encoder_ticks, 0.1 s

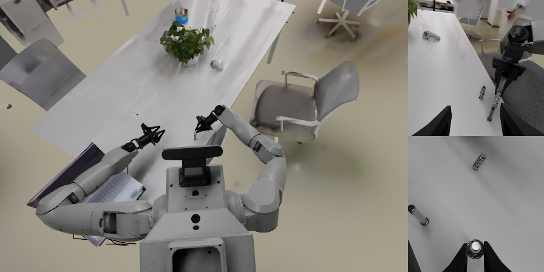R joints -50 -28 66 63 -22 6 74, 611 -8 113, -29 76 -58, 94 35 0, 15. L joints 23 71 -53 -109 70 -11 15, 552 205 257, 64 -76 -12, -75 -65 16, 46. Camera -122 -24 1362, 48 -2 -88, -7 -100 -2
1483,1724,2800,2764,1792,2111,2885,15,2308,2859,1446,804,2845,1927,2222,46

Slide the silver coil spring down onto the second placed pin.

1485,1730,2801,2754,1792,2121,2887,8,2308,2859,1446,804,2845,1927,2222,47
